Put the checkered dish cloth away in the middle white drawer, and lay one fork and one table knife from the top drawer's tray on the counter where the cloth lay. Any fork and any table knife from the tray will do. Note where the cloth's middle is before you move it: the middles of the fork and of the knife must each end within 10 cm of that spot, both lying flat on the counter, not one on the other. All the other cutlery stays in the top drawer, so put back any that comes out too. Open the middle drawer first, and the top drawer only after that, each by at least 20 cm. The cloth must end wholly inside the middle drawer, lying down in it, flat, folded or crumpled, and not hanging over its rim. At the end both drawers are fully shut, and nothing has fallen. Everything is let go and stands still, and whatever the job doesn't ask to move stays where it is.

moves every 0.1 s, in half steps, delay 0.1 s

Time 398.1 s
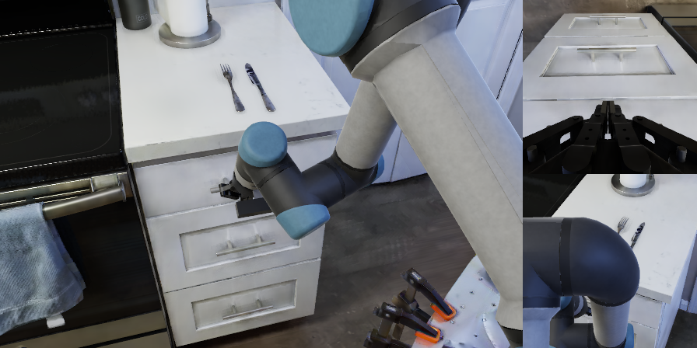C542 R490685438488587548403499477001

R499502506
R499502506
R499502506
R499500506
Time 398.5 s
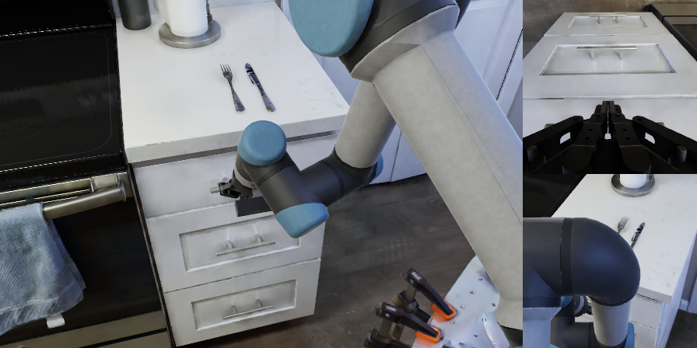C542 R490685439488587548403499477001

R499500506
R499500506
R499502506
R499502506
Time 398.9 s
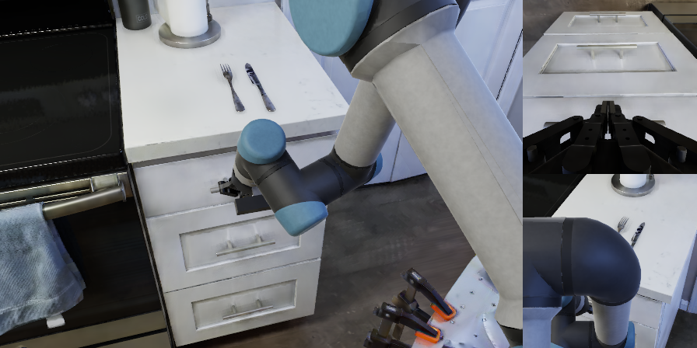C542 R490685440488587548403499477001

R500502504
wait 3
R500500502
hold
R500500502
R500500502
R500500504
R498500504
hold
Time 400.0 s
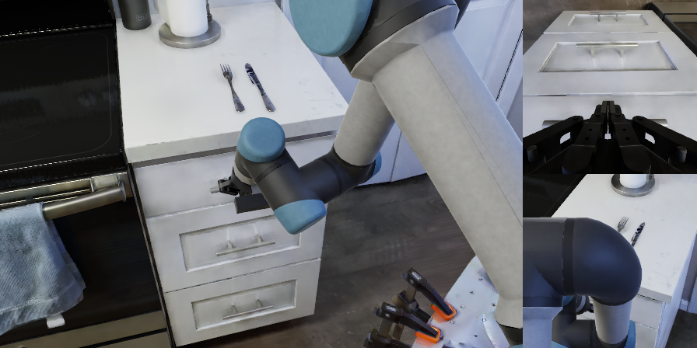C542 R490685441488587548403499477001

R500500502
R500500502
R500500504
hold
R500500502
R500500502
